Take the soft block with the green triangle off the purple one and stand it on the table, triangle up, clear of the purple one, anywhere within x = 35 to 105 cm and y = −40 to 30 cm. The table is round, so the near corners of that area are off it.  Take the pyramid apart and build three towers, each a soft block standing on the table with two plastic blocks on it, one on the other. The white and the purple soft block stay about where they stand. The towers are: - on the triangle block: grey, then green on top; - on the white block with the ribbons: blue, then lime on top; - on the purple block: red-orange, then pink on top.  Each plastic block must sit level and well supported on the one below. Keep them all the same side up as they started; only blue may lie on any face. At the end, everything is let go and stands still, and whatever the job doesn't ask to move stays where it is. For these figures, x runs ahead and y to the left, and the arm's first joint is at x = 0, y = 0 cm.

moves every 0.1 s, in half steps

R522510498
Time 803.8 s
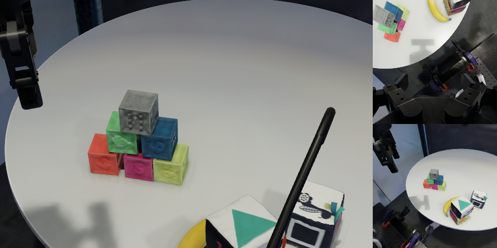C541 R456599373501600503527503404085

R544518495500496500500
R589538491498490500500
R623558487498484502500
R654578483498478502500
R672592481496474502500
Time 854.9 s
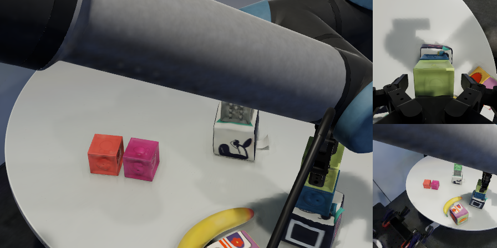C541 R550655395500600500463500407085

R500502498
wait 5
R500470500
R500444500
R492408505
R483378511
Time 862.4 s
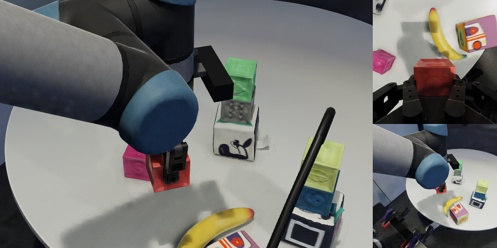C541 R492650391499600500528500404045

R618538322500458498490
R602534347500468498490
R586528370500476498490
R559520410500484500490
R536512445500490500490
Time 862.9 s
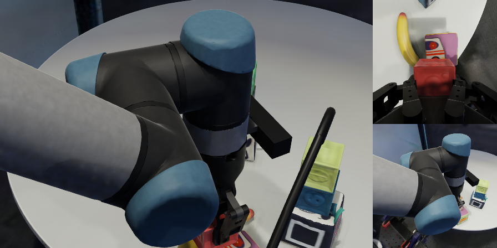C541 R508656367500600500545500411045

R518506469
R509502485
R505500492
R502498496
hold
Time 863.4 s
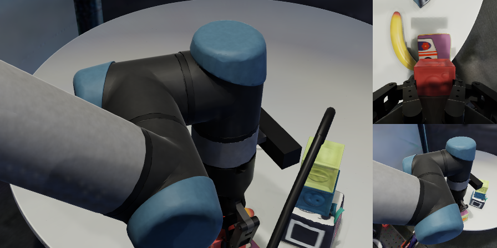C541 R510656364500600500547500412045

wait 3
R529508518
R560516533
R560534533
R550550528
R533554518
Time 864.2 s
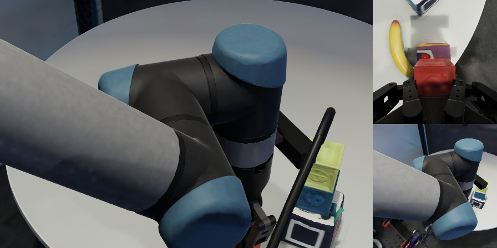C541 R516660366499600500547500412045

R519554511
R509544509
R506536506
R502528504
R500522504
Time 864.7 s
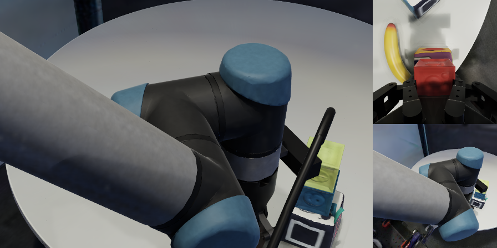C541 R518666367500600500547500412045

R500516504500498500540
R498512504500498500540
R498508502500498500540
R498506502500498500540
R498504502500498500534
